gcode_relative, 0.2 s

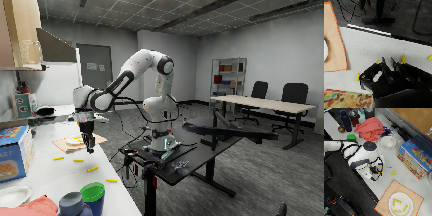R 512 -19 199, -3 3 -100, 1 100 3, 26. Camera 811 850 612, -68 -70 -21, -71 70 0

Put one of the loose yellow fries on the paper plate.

G91 G1 X5.8 Y27.5 Z0.3 A-0.2 B-0.2 C-0.4 S31.1
